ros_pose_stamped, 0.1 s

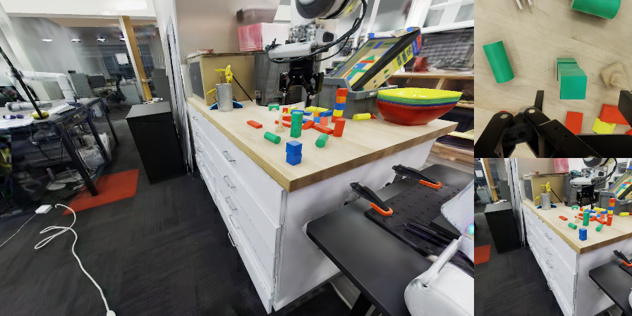R 468 94 116, 1 0 -100, 95 30 0, 77. Camera -9 534 249, 81 -34 -47, -41 -91 -6
pose: {position: {x: 0.4678, y: 0.0937, z: 0.1163}, orientation: {x: 0.591, y: 0.806, z: 0.000, w: 0.004}}
gripper: {position: 0.0769}

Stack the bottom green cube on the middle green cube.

pose: {position: {x: 0.4629, y: 0.0937, z: 0.1662}, orientation: {x: 0.591, y: 0.807, z: 0.000, w: 0.001}}
gripper: {position: 0.0876}
